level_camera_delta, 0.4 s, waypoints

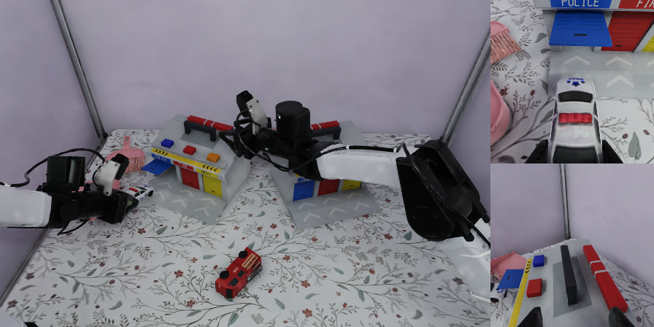R -40 464 687, -80 12 58, 59 1 81, 50. L -294 579 559, 33 63 70, 90 0 -43, 39. Camera 657, -1 64 77, 100 1 0

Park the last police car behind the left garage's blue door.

R500500500500500500499 L524508551520500492461
